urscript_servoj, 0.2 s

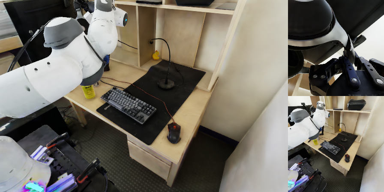R joints -22 78 88 -68 24 127 -45, 690 456 505, -14 97 19, -58 -24 78, 18. Camera 91 -471 621, 62 45 -65, 58 -81 -2
servoj([-0.3860, 1.3651, 1.5315, -1.1903, 0.4150, 2.2236, -0.7811])
rq_move(203)

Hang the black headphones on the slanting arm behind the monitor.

servoj([-0.3599, 1.4365, 1.5210, -1.1483, 0.4194, 2.2013, -0.8440])
rq_move(255)
